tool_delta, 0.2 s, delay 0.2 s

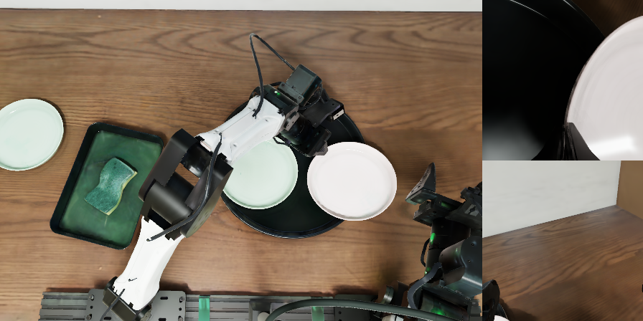R 373 675 195, 36 16 92, 93 5 -37, 96. L 174 836 312, 63 76 -16, 50 -55 -66, 3. Camera 899, -1 95 32, 100 1 0

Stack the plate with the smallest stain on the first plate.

R500500500500500500500 L522518475500508504497
